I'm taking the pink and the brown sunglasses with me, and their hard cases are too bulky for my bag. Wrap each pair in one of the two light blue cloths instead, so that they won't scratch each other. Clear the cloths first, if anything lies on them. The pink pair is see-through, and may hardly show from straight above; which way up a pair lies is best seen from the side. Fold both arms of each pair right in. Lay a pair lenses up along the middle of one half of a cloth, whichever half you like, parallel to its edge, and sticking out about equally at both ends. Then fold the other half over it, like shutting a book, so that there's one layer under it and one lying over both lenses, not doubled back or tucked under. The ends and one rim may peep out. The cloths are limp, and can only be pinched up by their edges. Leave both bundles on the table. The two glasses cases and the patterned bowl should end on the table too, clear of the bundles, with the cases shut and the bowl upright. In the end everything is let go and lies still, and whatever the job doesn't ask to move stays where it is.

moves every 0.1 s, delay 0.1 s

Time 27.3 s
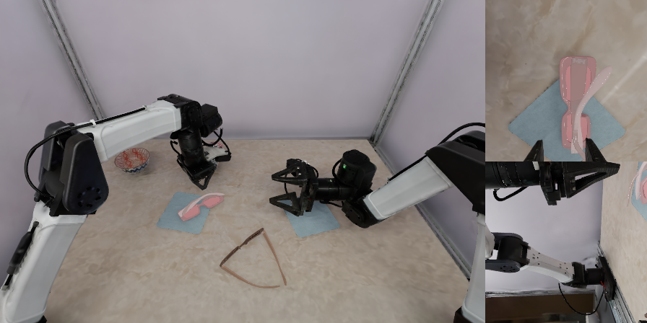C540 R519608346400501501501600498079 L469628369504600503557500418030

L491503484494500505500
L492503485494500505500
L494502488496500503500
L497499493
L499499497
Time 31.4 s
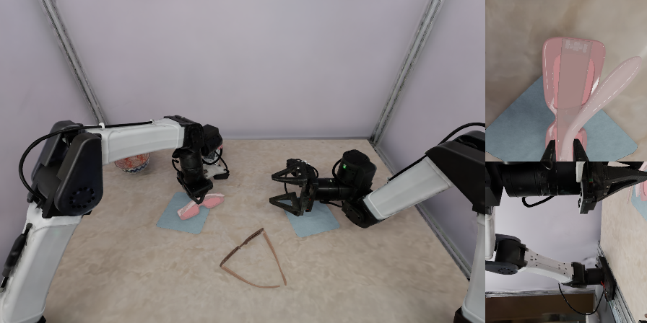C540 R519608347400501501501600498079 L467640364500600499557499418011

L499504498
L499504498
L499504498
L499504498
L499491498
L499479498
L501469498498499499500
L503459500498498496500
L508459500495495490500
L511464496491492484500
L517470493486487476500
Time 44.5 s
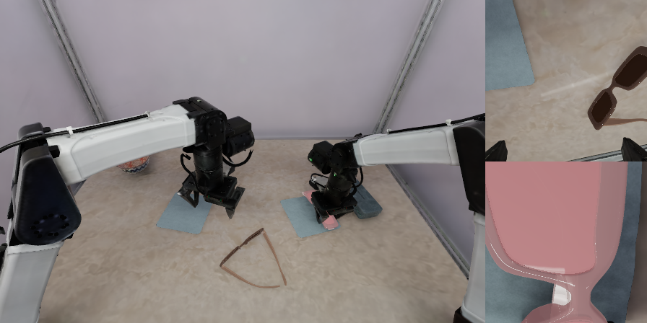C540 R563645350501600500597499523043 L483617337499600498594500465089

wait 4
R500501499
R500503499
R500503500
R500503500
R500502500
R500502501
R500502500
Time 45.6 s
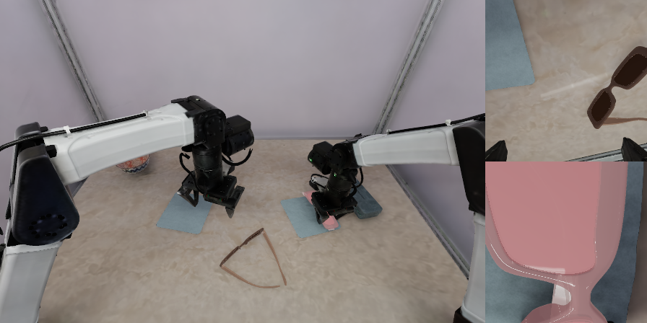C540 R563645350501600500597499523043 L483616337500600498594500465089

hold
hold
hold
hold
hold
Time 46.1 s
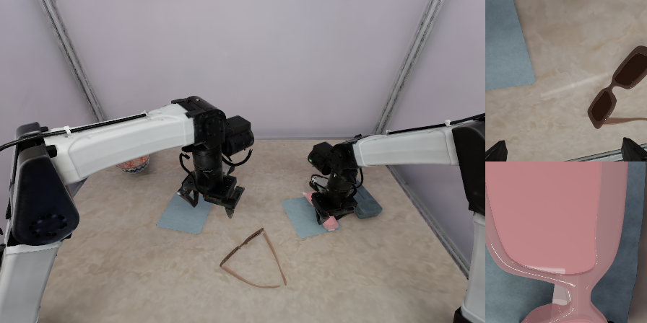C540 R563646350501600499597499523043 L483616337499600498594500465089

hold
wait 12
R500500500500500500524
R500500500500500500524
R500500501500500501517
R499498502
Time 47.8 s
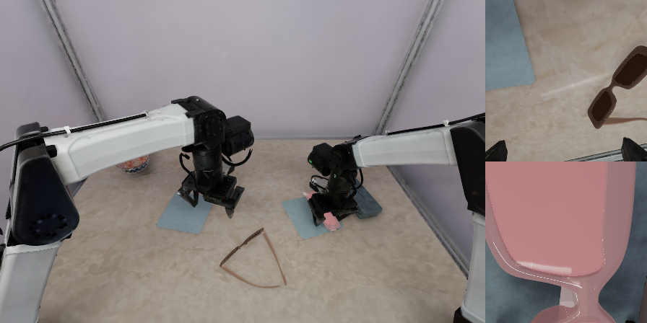C540 R563646349502600499597499522065 L483616337499600498594500465089

R499498502
R498498501
R499489501
R499479501
R499470502
R497462503
R487459506503500501500
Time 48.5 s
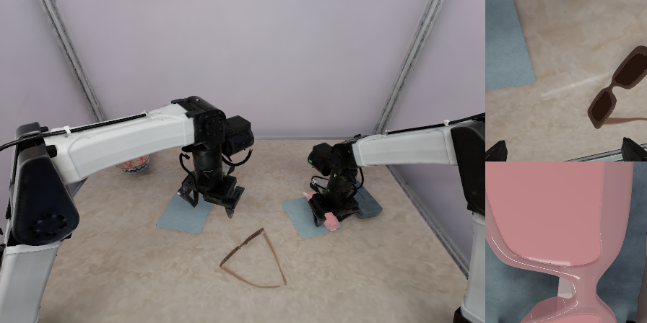C540 R563645349503600497597498522066 L483616337499600498594500465089

R479459507503499502500
R461467507503498502495
R447476506502498501495
R439490504500498500491
R438503503498499499491
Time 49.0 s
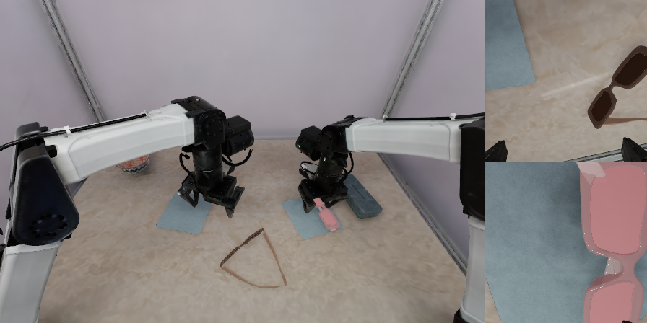C540 R551634352500600501597500526061 L483616337499600498594500465089

R459510501498501499491
R477511501499502499491
R493506501500503500491
R498503504501503501491
R498501504501502501491
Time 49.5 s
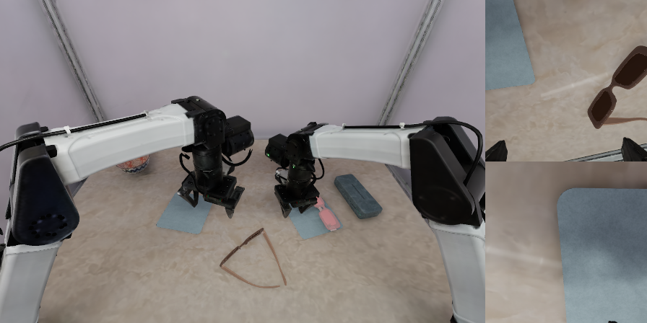C540 R537639351502600499596498528045 L483616337499600498594500465089

R498501503501501501491
R499501503500501500494
R499501503
R499500502
R498499503
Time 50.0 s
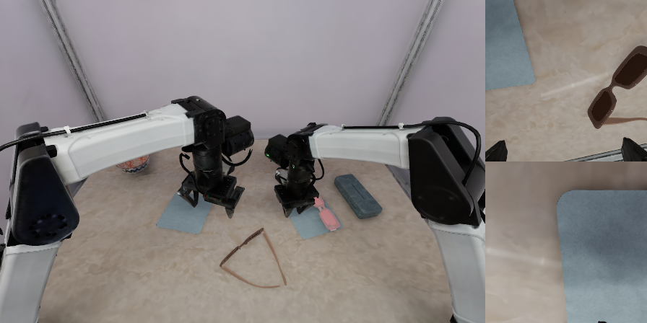C540 R537640352502600499596498527035 L483616337499600498594500465089

R498497504
R498496504
R498497504
R499497503
R500499502
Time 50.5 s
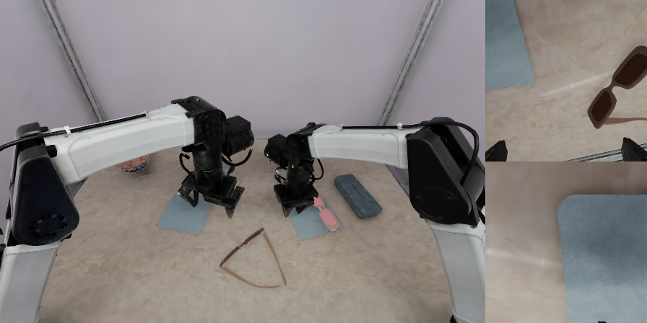C540 R537639352502600499596499526035 L483616337499600498594500465089

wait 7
R503507499500498500500
R506513498500497500500
R507519497
R507522495
R504518496
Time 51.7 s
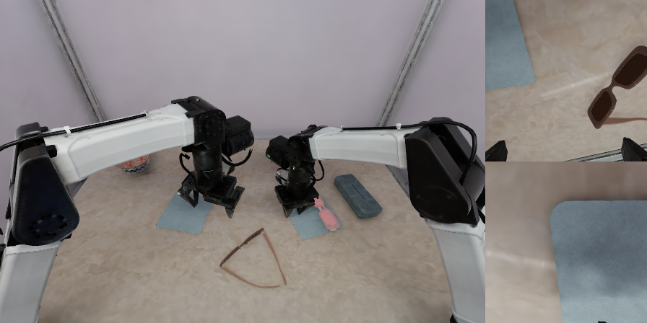C540 R538642353502600499596499526035 L483616337499600498594500465089

R501514497
R502511496
R503510495
R504508494
R504508493
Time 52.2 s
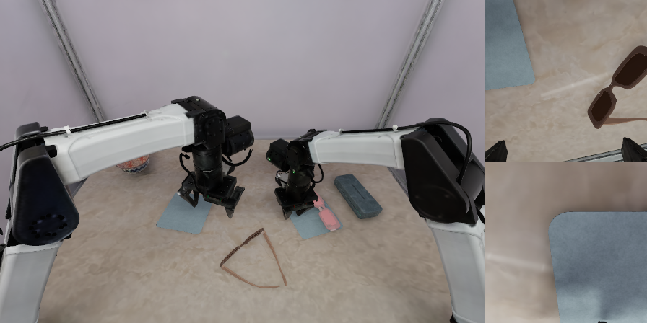C540 R537644353501600501596499526035 L483616337499600498594500465089

R505508493498498499500
R505508493498498499500
R504506494499498499494
R501502498500499500494
R500499500501499500488
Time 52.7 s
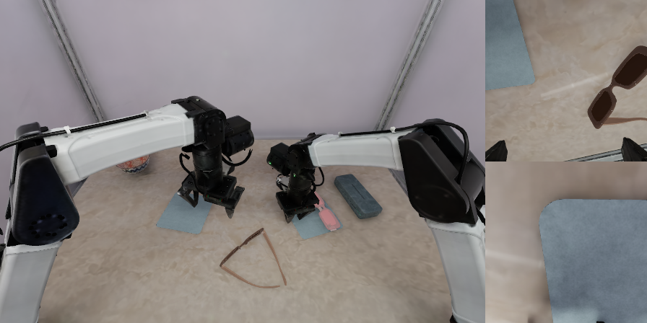C540 R539646352502600499596498528032 L483616337499600498594500465089

R499498500501500500488
R499498500501500500488
R499498500500500501489
R499498500500500501490
R500499499500500500492
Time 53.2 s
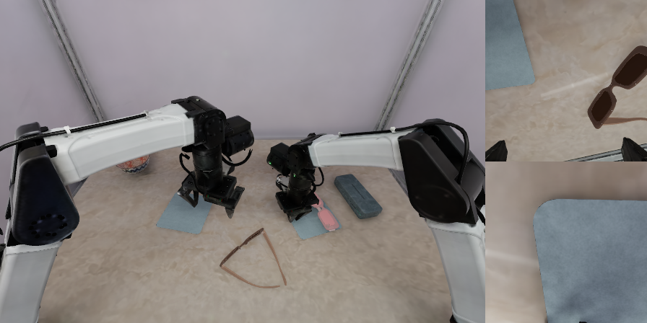C540 R538646352501600499596499528012 L483616337499600498594500465089

R501499499500500499494
R501499499500500499495
R502499499500500499495
R501499499500500499495
R503487500499500503504
R505474501498500506500
R510464503497500512500
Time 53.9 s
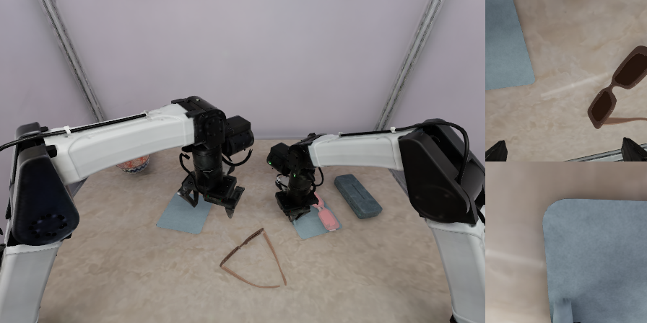C540 R538646352501600499596500529008 L483616337499600498594500465089

R514455505496500516500
R518454507495500521500
R521460505494499523500
R523472503493498524500
R525480502492497525500
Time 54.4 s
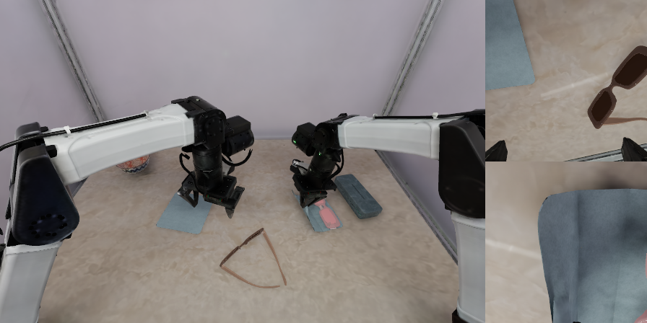C540 R547635356484599495595517525008 L483616337499600498594500465089

R524486503493496525500
R524489504494496525500
R522495504495495524500
R520500504495495523500
R515508502496495521500
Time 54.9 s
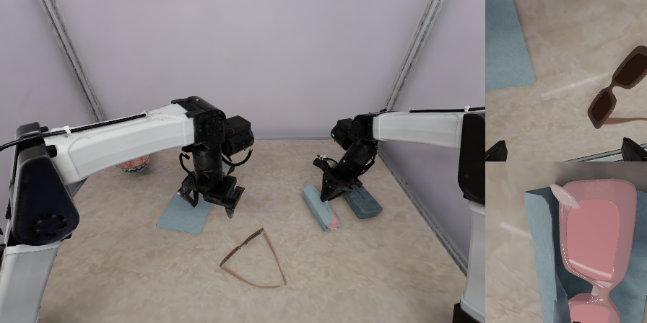C540 R562633360462592489589539522008 L483616337499600498594500465089

R511516501495496518500
R504516499495496515500
R498512500497497512500
R494505500498497510500
R493500500499498508500
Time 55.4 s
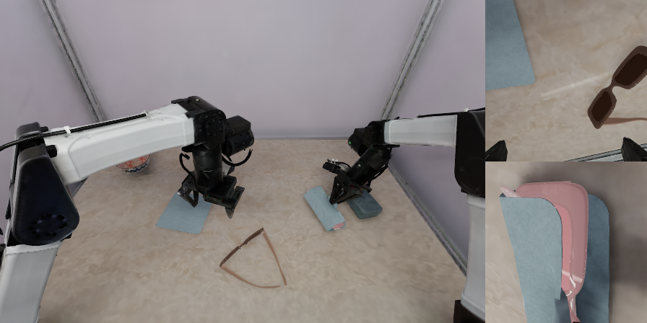C540 R568638361452586484583551522008 L483616337499600498594500465089

R493499500499499507500
R494500500499500506500
R494500500498500506500
R494500500498501506500
R495500501498501505500
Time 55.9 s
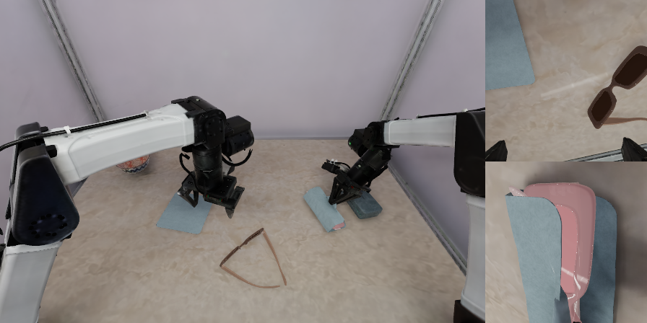C540 R568638360450585484581553524008 L483616337499600498594500465089

R497499501499501504500
R498498501
R499498501
R499498501
hold
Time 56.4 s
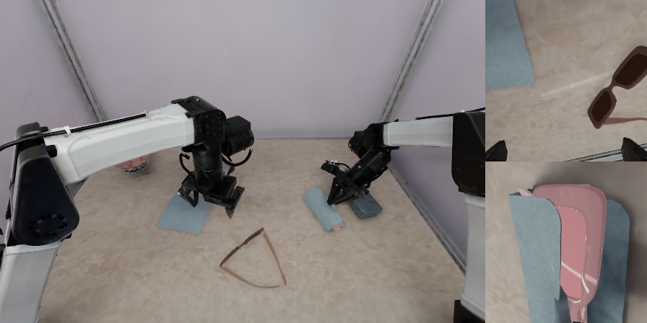C540 R567639360446582483579557522008 L483616337499600498594500465089

hold
hold
R500499501501500499519 L521509496501500499500
R500499501501500499519 L542518492502499497500
R500499501500500499515 L562527488502499496500
L573533486503498495500
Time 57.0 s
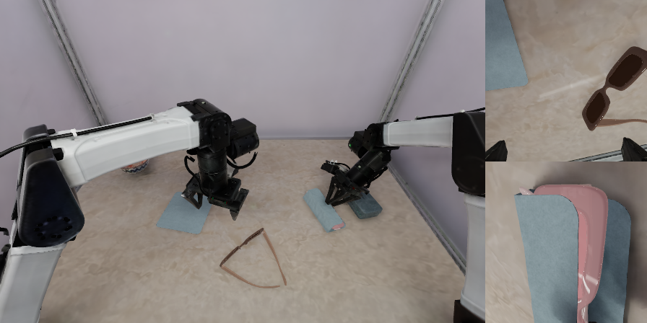C540 R567639360446582483579557522026 L488619335500600499593500465089

R505488503502500495500 L568530489502496495500
R510476504503500490500 L559525492502494495500
R515465501509498486500 L538519497501494498500
R519456497514496484500 L518517499499495502500
R522449485524491485514 L501512498497496505500
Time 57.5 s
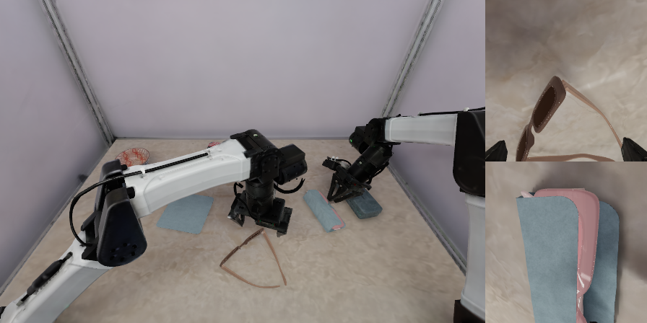C540 R569635362450586485582552524026 L513630331507600503593494465089

R523448475531487487514 L496507498497497505500
R524455466536482488519 L494504497498498504500
R523458470541480488511 L494502497499499503500
R521463478541479489515 L495502498
R520467484539481490509 L496501498
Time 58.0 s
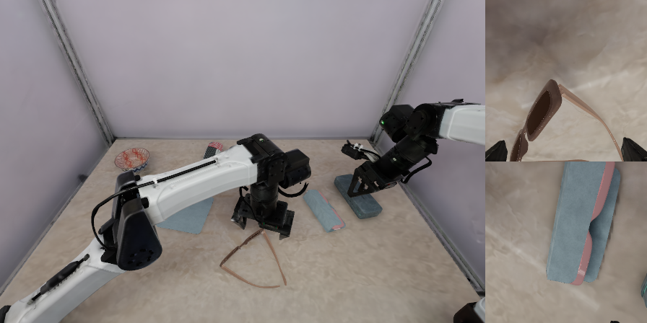C540 R576615349460591512580529552050 L513632331504600501594497467089

R516477492531485491508 L499497500
R514486498523489492500 L499497500
R511495504514494493500 L499497500
R508501506508497495500 L499497500
R507504507505499496500 L499497500
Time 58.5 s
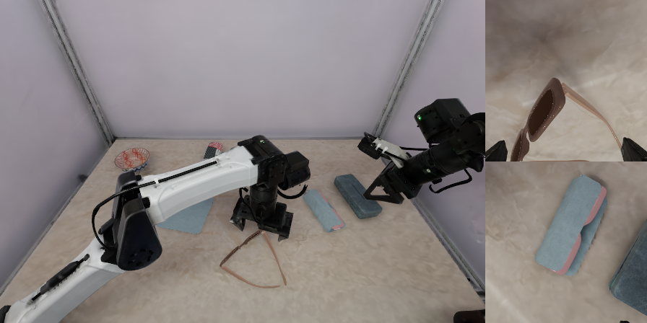C540 R579605344461586533571506570059 L512633331503600500594498467089

R506504506504500496500 L499497500
R506503505503500497500 L500497500
R506503505503501497500 L500496501
R505503504502501497500 L501495501
R504502503 L501496500
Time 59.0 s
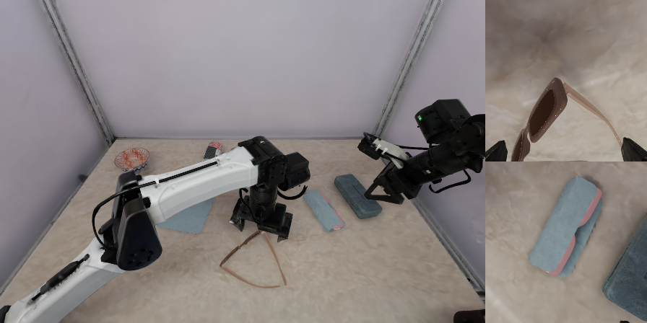C540 R580606345462586534570502571059 L512633331502600500594498467089

R502500502 L501496500
L501496500
L501498500
hold
hold
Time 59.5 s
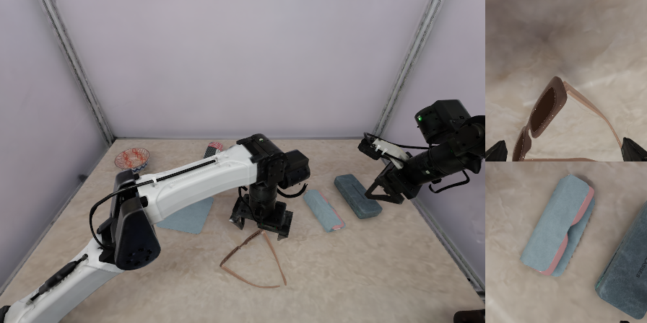C540 R581607345464586536571500571059 L512632331503600501594498467089

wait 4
L501510502499497500506
L501520503499495500506
L500528503499495501500
L502531503499496501500
L506525505
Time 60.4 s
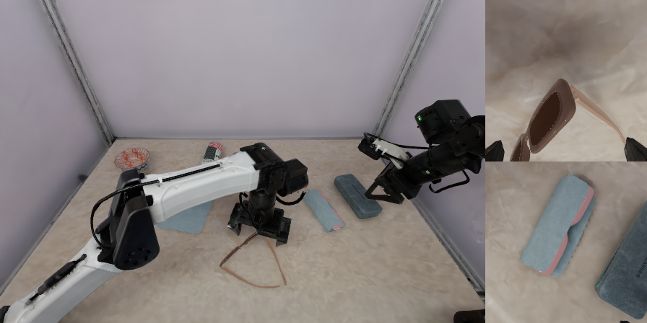C540 R581607345464586536571500571059 L510638330498600499595501470094

L506522506500498498500
L503522504
L502518504
L502514503499499500495
L501511503499499501495
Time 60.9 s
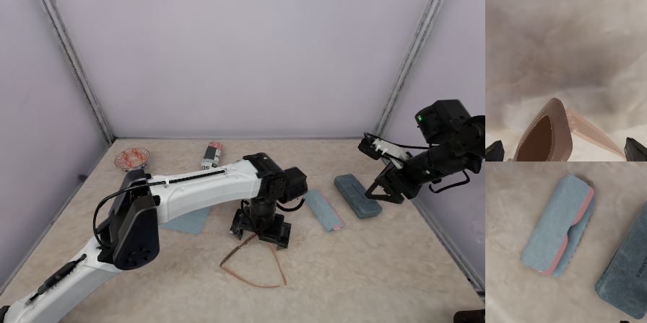C540 R581607345464586536571500571059 L512644330500600499596500471094

L498510502499504501493
L497510500499509501493
L494511499499514501493
L493508499499517501493
L495501501500519499493
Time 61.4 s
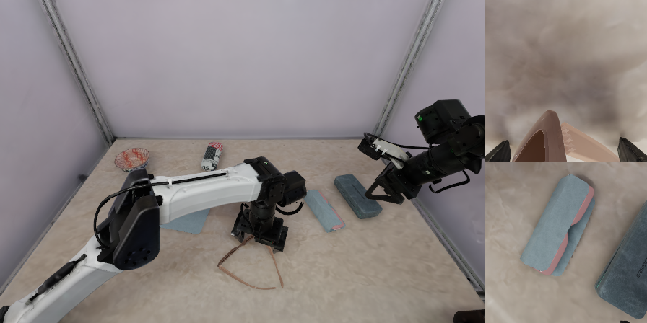C540 R581607345464586536571500571059 L511646330498600499593501465082

L495499502500521499493
L495500502500522499493
L494499503500522499493
L494499505500522499493
L494499506500523498493
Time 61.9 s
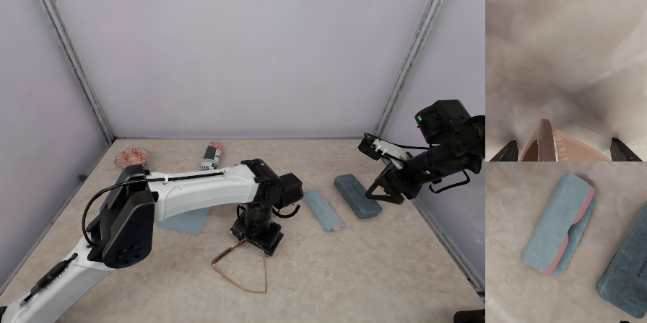C540 R581607345464586536571500571059 L508647329498600498583501444070

L495499506500524498493
L494499506500525498493
L496498508500518498493
L497498508500512498493
L498498508500506498493
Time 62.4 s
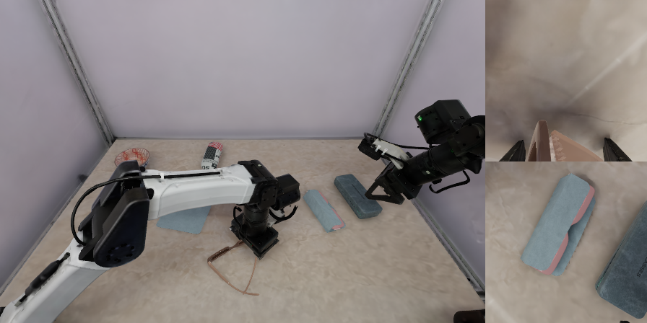C540 R581607345464586536571500571059 L507647328498600498566500425058

L498499508500503499493
L497498508500501499493
L498497508500500499495
L500489505500500499516
L502481501500500499518
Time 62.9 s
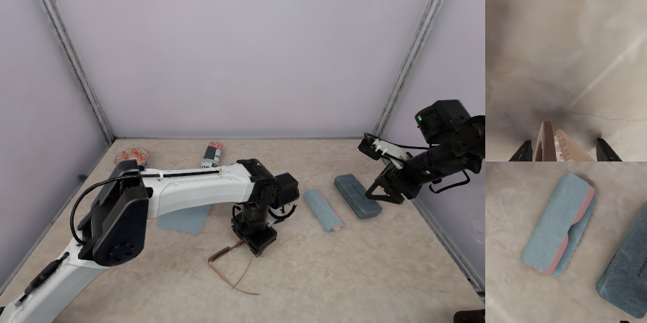C540 R581607345464586536571500571059 L506646329498600498563500422051

L502476495500506498528
L498475489500511499517
L486481479499523500517
L476487471499533501507
L473495468499539501510
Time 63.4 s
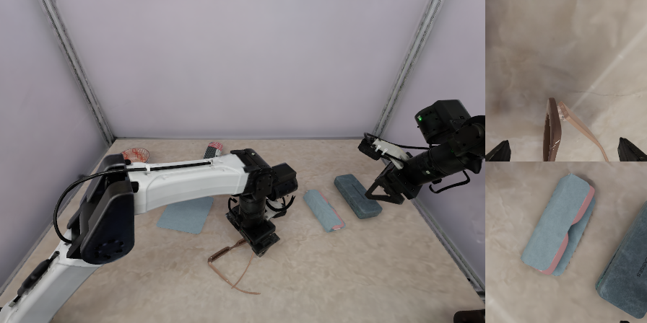C540 R581607345464586536571500571059 L503639328499600499555500417085

L481498470500541499506
L492500478500535497506
L497502484500527498500
L502503491500517498500
L504504494500510499500
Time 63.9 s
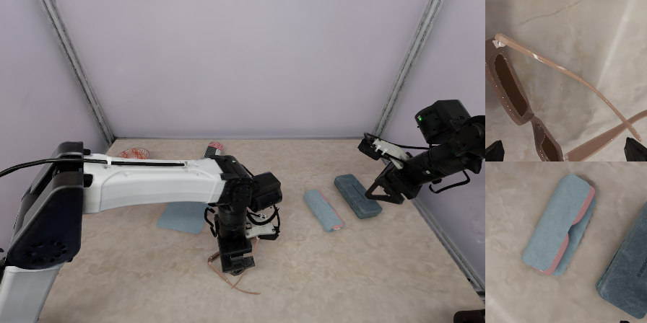C540 R580607345464586536571500571059 L494637320497600498520499402094

L504504494500506499500
L504503494500504500500
L503503494499503500500
L503502494
L503502494
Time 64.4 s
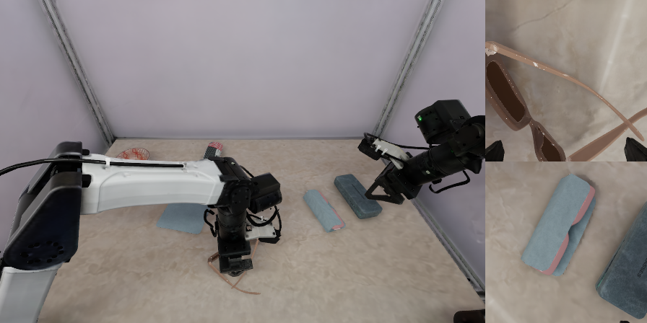C540 R580607345464586536571500571059 L494637319498600499514499401094

L502502496
L501502498
L500502500
L499502501
L499502501
L500502501
L499502501
L500502501
L500502501
L500502500
L500502500
hold
L500502500
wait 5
L493503499500507500500
L486503497500514500500
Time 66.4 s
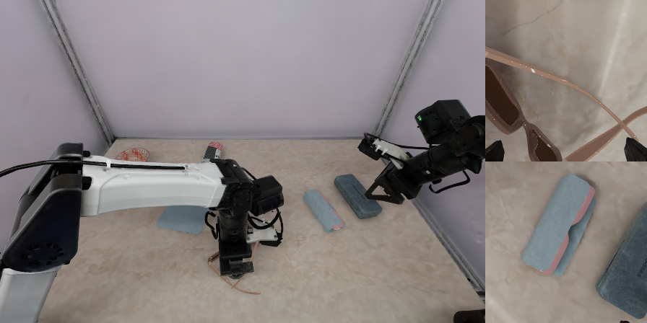C540 R580607345464586536571500571059 L495638318498600499512499401094

L480504496500519500500
L478498495501522499500
L486494500502519496500
L492496503503515494500
L497503505502509495500
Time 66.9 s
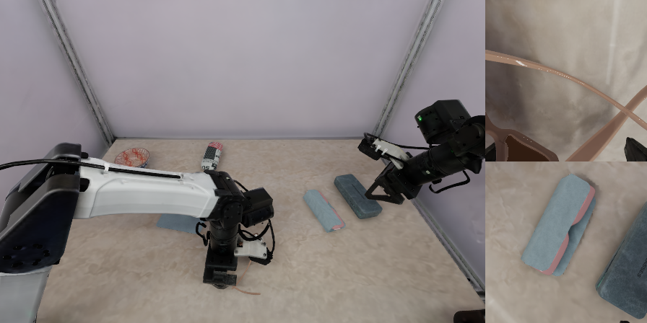C540 R580607345464586536571500571059 L488643315494600497492497400094

L498509505502505496500
L500506505502502496500
L500504505502501497500
L499501504501501498492
L499499504501500498492
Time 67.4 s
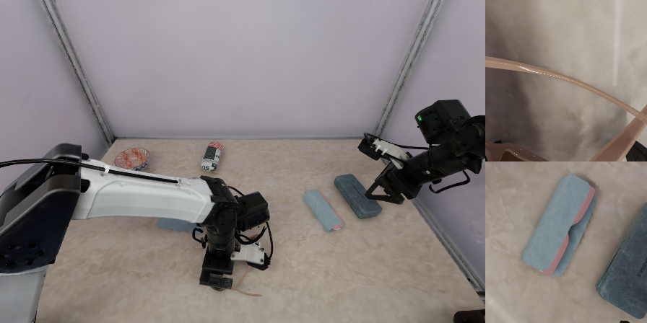C540 R580607345464586536571500571059 L488647316497600498486498401093

L499498505501495499485
L500498505500489500491
L500498506500484500487
L502498507500480500492
L502498509500478500486
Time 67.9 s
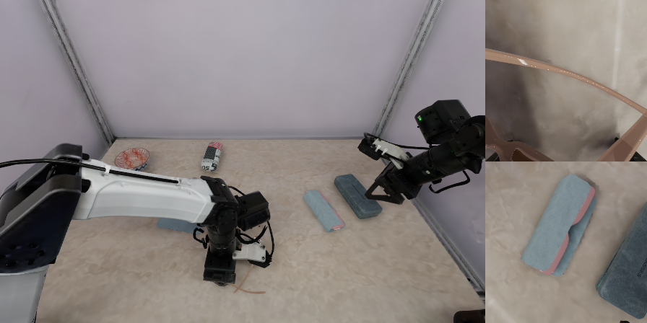C540 R580607345464586536571500571059 L489647316498600499492499400074

L503498509500477500491
L501497510500476500485
L500497509500476501490
L500497510500475501484
L499497510499474501490
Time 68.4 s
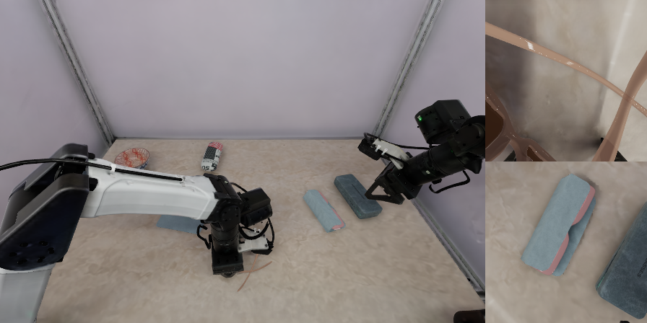C540 R580607345464586536571500571059 L491647318499600499515500401052

L498498510499473501483
L497498510499472501489
L497497508499478501481
L497497505500485501487
L497497503500491501491
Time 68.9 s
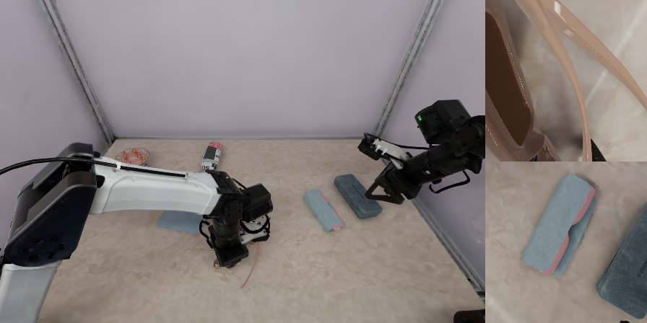C540 R580607345464586536571500571059 L491647321499600499541500409027

L497497502500495501500
L497496503500496501516
L497495502500497501516
L498489502500498500514
L499484501
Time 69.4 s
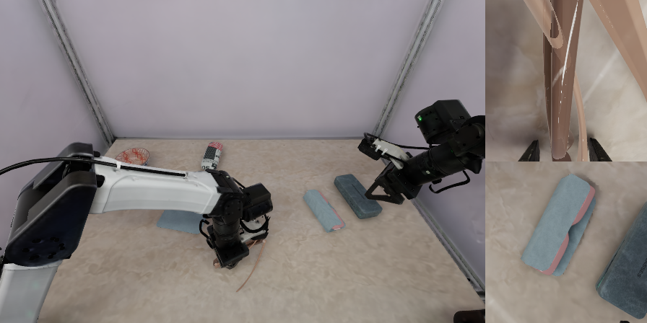C540 R580607345464586536571500571059 L491647321499600499545500411038

L500480501500499500506
L501476500
L502476498501498499516
L502479495501497499514
L504483492501496499528
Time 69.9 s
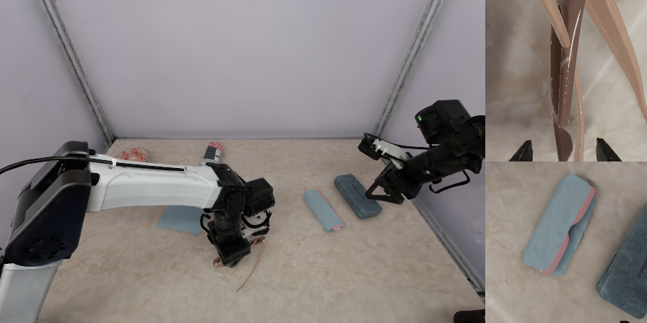C540 R580607345464586536571500571059 L491643321498600498547500412052

L507483491501495498519
L509483491501495498527
L510485489501495498515
L509486489501496498514
L507489491501497498505
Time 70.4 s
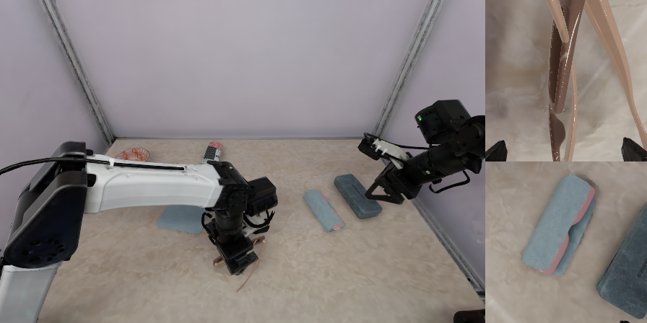C540 R580607345464586536571500571059 L493640319497600498553500415090

L505490493
L504491495
L504491496
L504491496
L504491496
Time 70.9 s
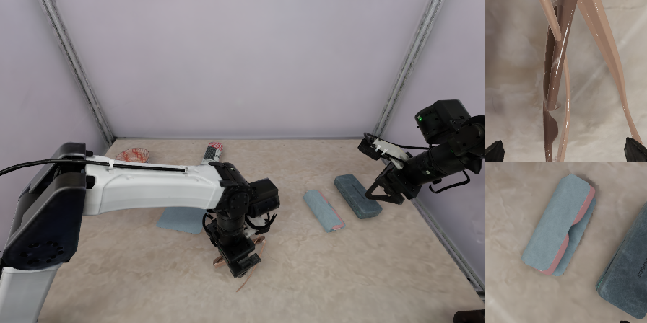C540 R580607345464586536571500571059 L493640318497600498556500417094

L504491496
L503491498
L502491500
L502492501
L501495501
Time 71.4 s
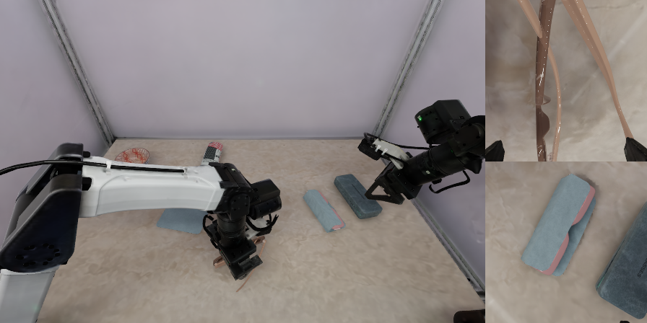C540 R580607345464586536571500571059 L494639317498600499555500416094

hold
L499502500
L499503500
L499503500
L499503500
L499503500
L499502500
L499502500
L499502500
L499502500
L499502500
L499502500
L499502500
L499502500
L499502500
L509503505500497501495
L519504509500494501495
L528506513500491501490
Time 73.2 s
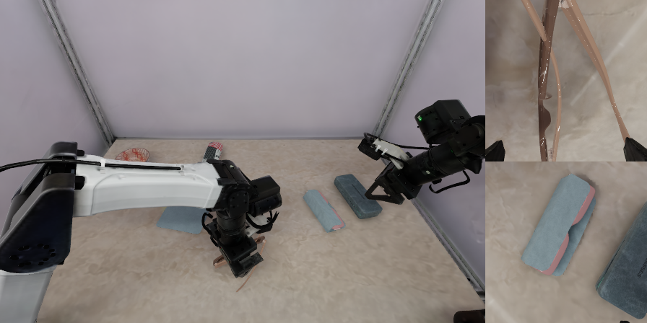C540 R580607345464586536571500571059 L495637318500600499555500417091

L529510514499489501493
L520513510499490503492
L515514507499491503500
L508516504499493503495
L505518502499495502500
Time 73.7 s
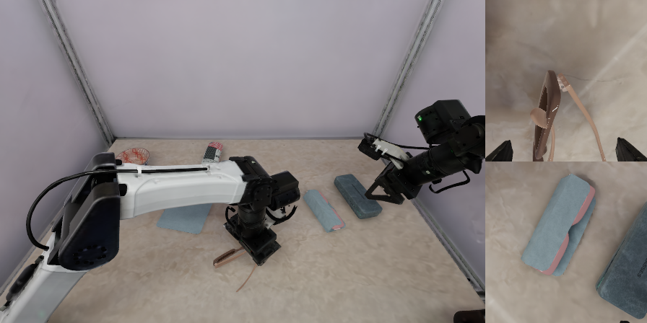C540 R580607345464586536571500571059 L506640323501600500563499423080

L502520501499497502500
L502520501
L502518501
L501518500
L500516500
